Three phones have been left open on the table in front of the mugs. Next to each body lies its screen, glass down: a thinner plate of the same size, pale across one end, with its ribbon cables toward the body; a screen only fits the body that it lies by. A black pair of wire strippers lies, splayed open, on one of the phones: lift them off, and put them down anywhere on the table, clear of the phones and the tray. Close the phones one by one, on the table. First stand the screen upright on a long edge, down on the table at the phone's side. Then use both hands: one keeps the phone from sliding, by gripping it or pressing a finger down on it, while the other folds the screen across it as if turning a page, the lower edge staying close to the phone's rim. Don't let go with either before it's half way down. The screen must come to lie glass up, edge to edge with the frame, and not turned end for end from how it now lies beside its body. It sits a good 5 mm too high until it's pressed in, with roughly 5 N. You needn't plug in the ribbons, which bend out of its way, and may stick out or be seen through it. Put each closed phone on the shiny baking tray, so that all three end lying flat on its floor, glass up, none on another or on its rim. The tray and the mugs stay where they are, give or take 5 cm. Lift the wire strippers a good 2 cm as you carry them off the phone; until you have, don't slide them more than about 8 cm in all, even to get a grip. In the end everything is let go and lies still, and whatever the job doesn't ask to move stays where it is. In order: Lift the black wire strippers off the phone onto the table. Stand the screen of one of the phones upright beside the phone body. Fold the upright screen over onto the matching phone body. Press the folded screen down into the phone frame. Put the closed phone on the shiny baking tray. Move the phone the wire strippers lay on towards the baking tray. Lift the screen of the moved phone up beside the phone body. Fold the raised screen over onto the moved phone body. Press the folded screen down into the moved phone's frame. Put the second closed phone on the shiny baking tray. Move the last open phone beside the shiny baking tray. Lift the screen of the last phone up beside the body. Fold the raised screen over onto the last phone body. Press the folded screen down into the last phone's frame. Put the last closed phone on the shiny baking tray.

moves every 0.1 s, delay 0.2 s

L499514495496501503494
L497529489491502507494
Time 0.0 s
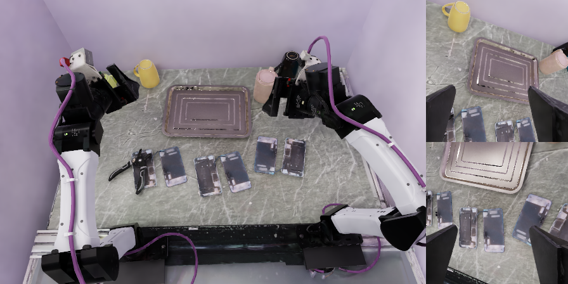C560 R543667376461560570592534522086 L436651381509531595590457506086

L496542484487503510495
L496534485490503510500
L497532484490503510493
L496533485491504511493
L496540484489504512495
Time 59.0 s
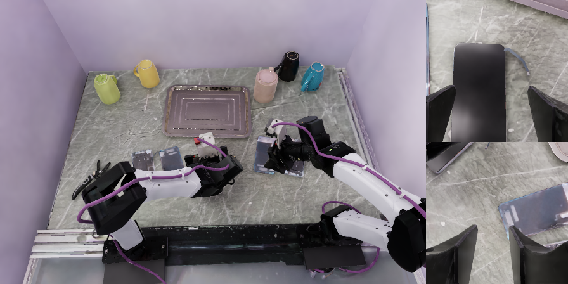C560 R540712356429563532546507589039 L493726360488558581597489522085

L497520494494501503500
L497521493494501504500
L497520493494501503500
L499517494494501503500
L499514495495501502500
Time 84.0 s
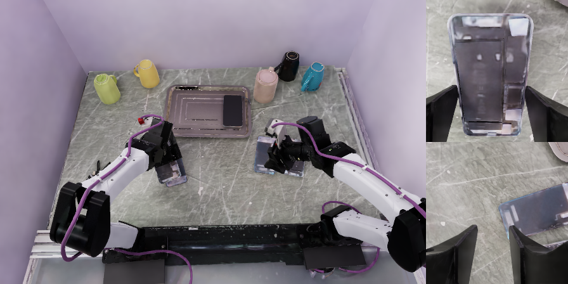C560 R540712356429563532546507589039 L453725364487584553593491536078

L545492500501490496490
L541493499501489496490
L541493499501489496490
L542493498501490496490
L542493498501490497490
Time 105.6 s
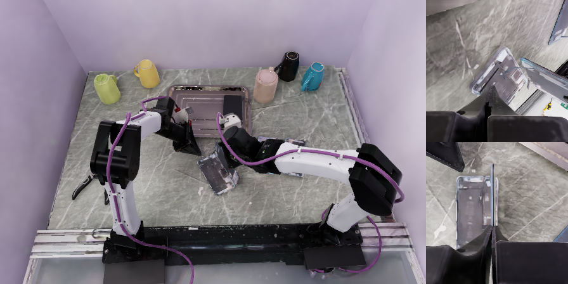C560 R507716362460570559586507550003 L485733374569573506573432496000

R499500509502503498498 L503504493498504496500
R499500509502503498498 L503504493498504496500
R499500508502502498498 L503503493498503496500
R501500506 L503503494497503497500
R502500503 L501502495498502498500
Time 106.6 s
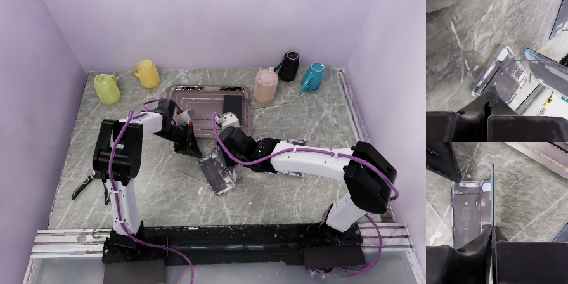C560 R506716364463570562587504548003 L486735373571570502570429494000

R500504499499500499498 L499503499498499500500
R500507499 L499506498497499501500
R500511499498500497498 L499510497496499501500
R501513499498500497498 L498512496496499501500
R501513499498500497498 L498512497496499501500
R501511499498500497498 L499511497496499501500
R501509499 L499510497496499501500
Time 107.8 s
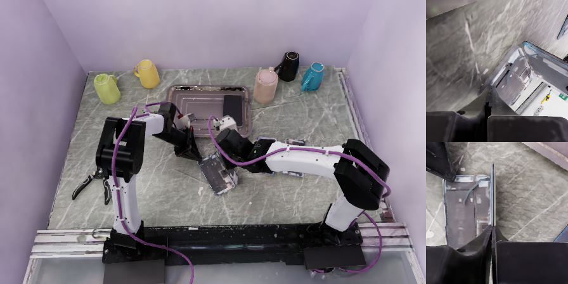C560 R507722364467573559588501548003 L485739371571570498570429498000

R500504499 L499503500
R500504499 L499502500
R500504499 L499502500
R500504498 L499502500
R500504498 L499502500
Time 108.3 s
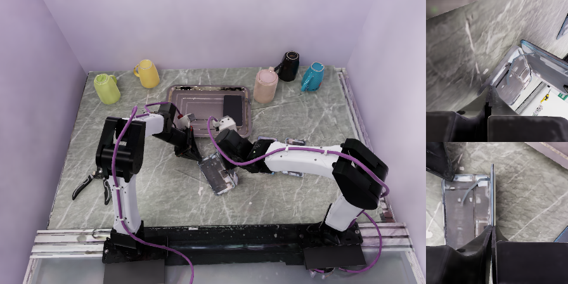C560 R507722364467573559587500548003 L485739371571570498570429499000

R500504498 L499502500
R501504499 L499502500
R501504499 L499502500
R501504499 L499502500
R500504498 L499502500
R500504498 L499502500
R500503498 L499502500
R501503499 L499502500
R501503499 L499502500
R501503499 L499502500
R497495499504502495498 L499502500
R493487500509503491498 L499502500
R491486499511504486498 L499502500
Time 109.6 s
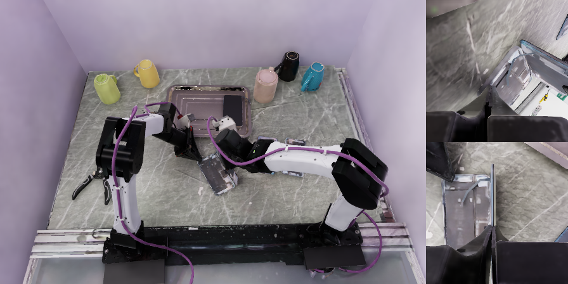C560 R506722364467573559588500548003 L485739371571570498570429500000

R492486497512503484498
R495486497512504484498
R495486497512504484498
R494487497512504484498
R494488497512504484498
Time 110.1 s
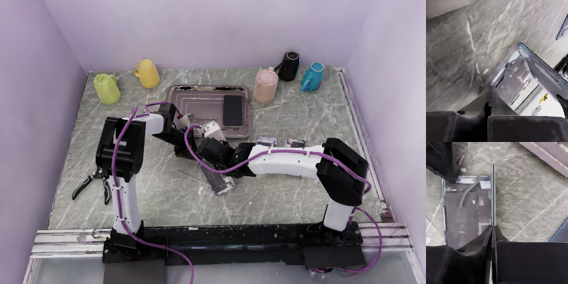C560 R502722362480572567586479547003 L485739371571570498570429500000

R495490496512504484498
R495490495512504485498
R494491494512504485498
R493491493512503485498
R493492493512503485498
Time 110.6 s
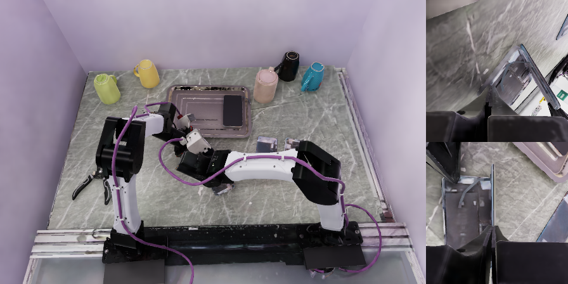C560 R498723360496566575578455543003 L485739371571570498570429500000

R494492492511503486498
R494492492510502488498
R494492492510502489498
R497494493509502490498
R503496496508502489498
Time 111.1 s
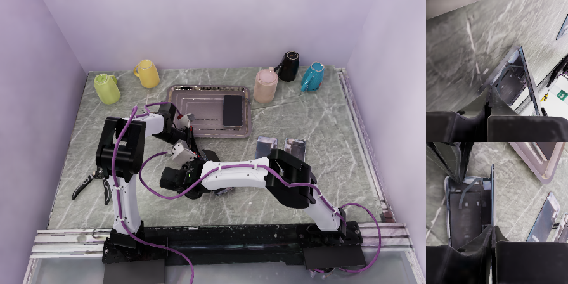C560 R493724358509557582567436537003 L485739371571570498570429500000

R508496498507502489498
R508497498506502490498
R507498498505502491498
R506500498505502491498
R506499498504502493498
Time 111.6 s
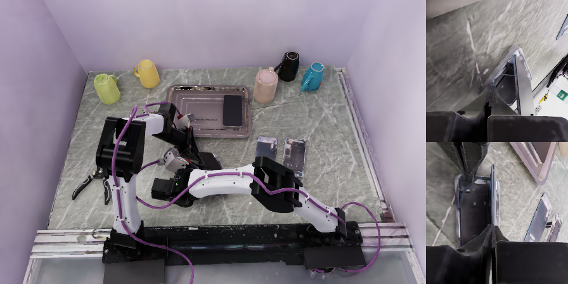C560 R490726356514550585560427533003 L485739371571570498570429500000

R507498499503502495498
R508496499501502497498
R508496499
R507496499
R507496499
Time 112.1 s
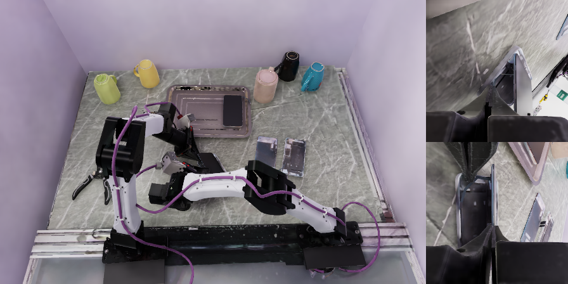C560 R490727356517546587555422531003 L485739371571570498570429500000

R506496499
R504496500
R503496500
R502496500
R501496500
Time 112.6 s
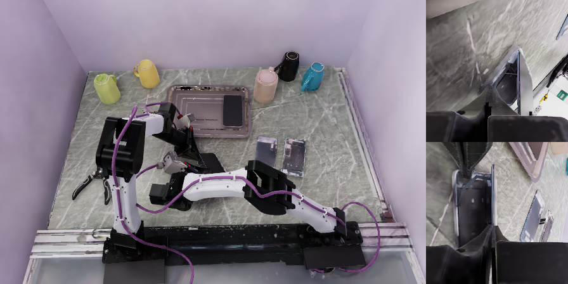C560 R491727356519546587555422530003 L485739371571570498570429500000

R501496500
R501496501 L499502500
R500496501
R500496501
R500496500
R500497500
R500497501 L499502500
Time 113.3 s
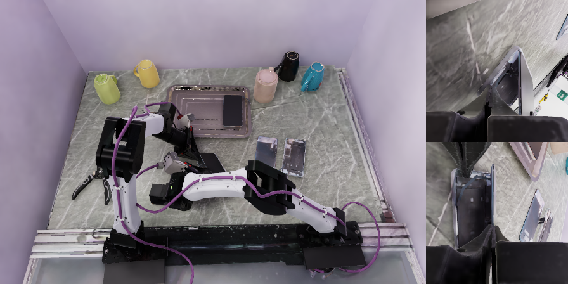C560 R492727355519546587555422530003 L485739371571570498570429500000

R500497501
R499498501
R498498500
R498498501
R499498501
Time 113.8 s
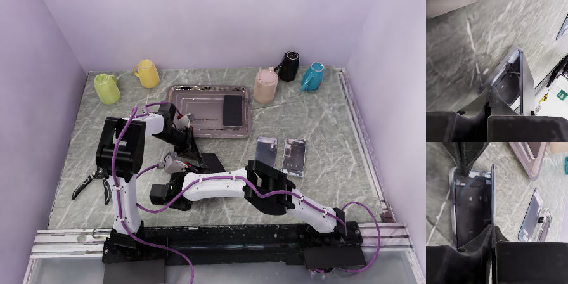C560 R492727355519546586554421530003 L485739371571570498570429500000

R499498501
R499498501
R499498501
R499498501
R499499500
R498499500
R499500501
R499501501
R500502501
R500503500501500500498
R500503500
R500503500
R500503501 L501488505504500498500
R501503501 L504474510508500496500
R501503501 L505468513510500495500
R500503500 L505465510509500496500
R500503500 L504463508509501496500
R501503500 L501463508505501496500
R501503501 L497465510501502496500
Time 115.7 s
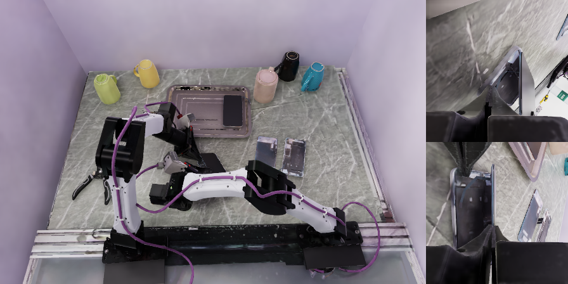C560 R492727356519546587554421530003 L485738371571571498571429499000

R496503499498499504498 L494461523503501496500
R492503497496499509498 L490459533506500495500
R490503496495498510498 L490466530505500495500
R488503496493499513498 L494478516503501496500
R487506495491499515498 L499487504502502496500
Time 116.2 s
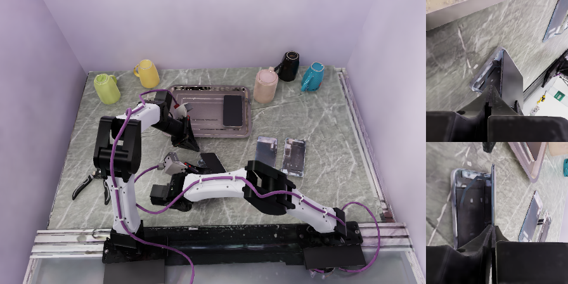C560 R492727356518545587554421530003 L483730379571571501571429498000

R487509495491500517498 L502492498502503497500
R486512495490500518498 L503492499503503497500
R487515496489501518514 L503493500503502497500
R488518497488502518500 L503494500503502497500
R490519498488502517500 L503494499502502497500
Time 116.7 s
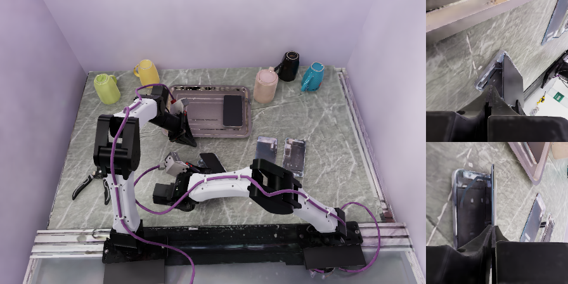C560 R492727356514547587556424532003 L481729381570571501571430499000

R494512498491502513493 L503495499503502497500
R495504498493501511494 L503495499503502497500
R493499497495501509500 L503494499503502497500
R495499497495501508513 L503494499503502496500
R498498498494501507513 L503494499502502496500
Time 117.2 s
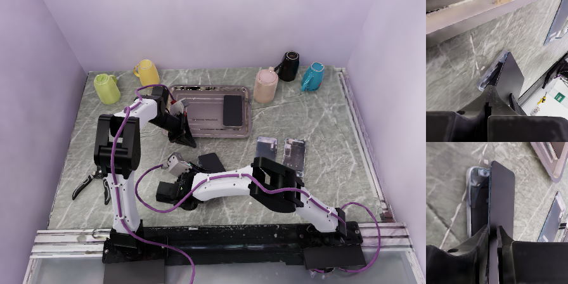C560 R491733355511553584563431536011 L480730381569572501572431499000

R499497496494502505511 L503495499502502496500
R500494494494502503500 L503495499502502496500
R497492491494502502500 L503493499503502496500
R494490488494502501500 L503492500504502496500
R484482485494501503500 L503492500503502496500
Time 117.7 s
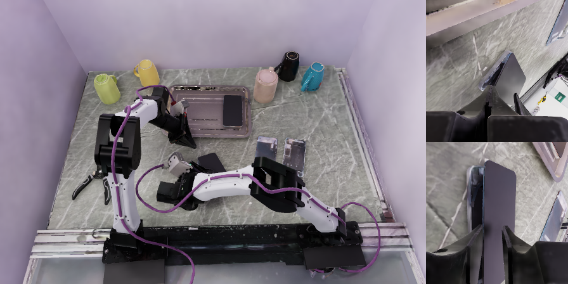C560 R492733355511553584563431536023 L480731381569572500572431499000

R479478484494501504500 L503492500503502496500
R482468488493502509500 L502470506506498499514
R490461492492504514500 L501449512508494502505
R513473500490507514509 L505448511511490505507
R529479505489509515509 L509449510514486508500
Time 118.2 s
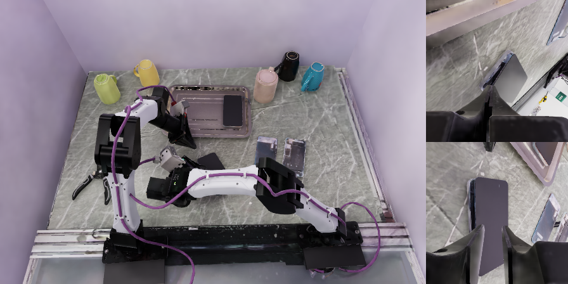C560 R485721354508554584568435535023 L480731381569573500573431499005

R537482510489510517506 L512458506515485509505
R539488513489511518508 L514474498512484509505
R534494512489511519507 L512485497510483510505
R531499509489510518506 L510489499510482510500
R530500509488509518508 L509486502511481509506
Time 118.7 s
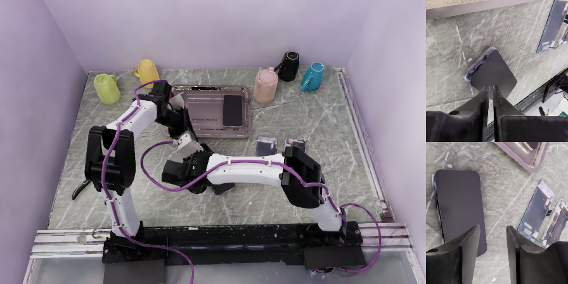C560 R499714357511560579577444532036 L482720379559579516580440501008

R530499510489509518508 L510483503513481509505
R531498511489509518506 L509482503513481508500
R517499507491506515500 L507483507512484505500
R516501508490506515508 L506484506512484505506
R517504510490505515508 L507486505512483506506
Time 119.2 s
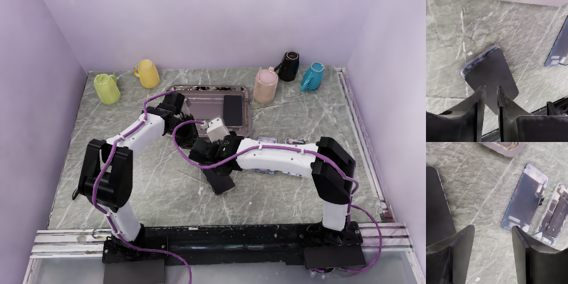C560 R516712363514568572587457524046 L485721374543586529587452511015

R523507511489506515506 L508486501512482507500
R528505518489508516509 L511485498513481508505
R523504521489509519509 L511484498514480508505
R514505517491506517506 L507485501514480507500
R513511518490507517524 L503490498512479509506
